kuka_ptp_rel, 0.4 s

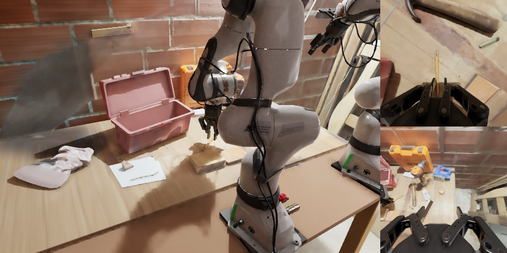R joints -5 -62 -6 -159 -1 124 -9, 353 -337 384, 48 1 -87, -1 -100 -1, 90. L joints -29 8 13 -148 -3 155 43, 429 163 36, 0 0 -100, -83 -55 1, 29. Camera -408 725 633, 78 -41 -48, -47 -88 0

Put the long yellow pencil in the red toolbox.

L: PTP_REL {A1 0.11, A2 1.12, A3 -0.27, A4 0.13, A5 -0.68, A6 0.97, A7 0.45}
L: GRIP(28.9)
